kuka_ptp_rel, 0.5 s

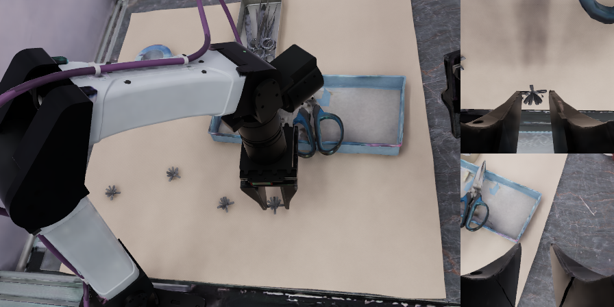R joints 40 63 46 -7 13 5, 296 -99 214, 82 41 -41, 45 -89 1, 34. L joints -35 98 62 -54 0 -44, 198 132 46, -3 1 -100, 14 -99 -1, 28. Camera -82 -29 703, 45 32 -84, 24 -94 -23

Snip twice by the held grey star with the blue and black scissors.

R: PTP_REL {A1 3.22, A2 43.11, A3 46.06, A4 -32.53, A5 -6.57, A6 5.72}
R: GRIP(27.9)
L: PTP_REL {A1 17.14, A2 4.91, A3 8.12, A4 -2.50, A5 0.15, A6 18.75}
L: GRIP(26.1)
